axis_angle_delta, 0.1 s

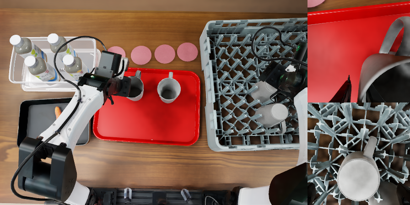R 396 -395 161, 33 -24 -91, -59 -81 0, 87. L 401 141 87, 31 -14 -94, -17 -98 8, 17. Camera 145 5 880, 23 2 -97, 2 -100 -2

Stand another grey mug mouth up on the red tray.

right position: 0.0 0.0 -2.6; rotation: 0.47 0.86 -0.21 0.3; gripper: 8.8
left position: -0.1 0.3 -0.2; rotation: 0.84 0.34 0.43 1.2; gripper: 3.8
